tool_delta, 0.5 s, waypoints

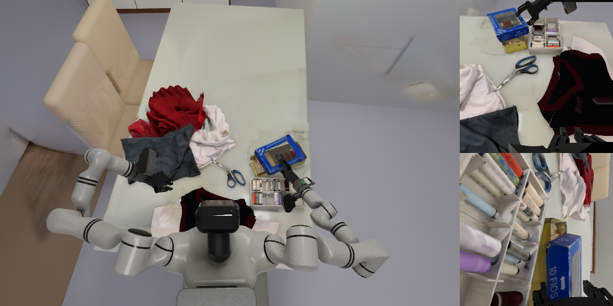R 241 1145 544, -32 50 81, -23 -87 45, 61. L -253 1059 416, 57 82 1, 1 0 -100, 16. Camera 1221, 0 88 47, 100 0 0

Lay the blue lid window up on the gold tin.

R497540454500500500501 L500500500500500500501
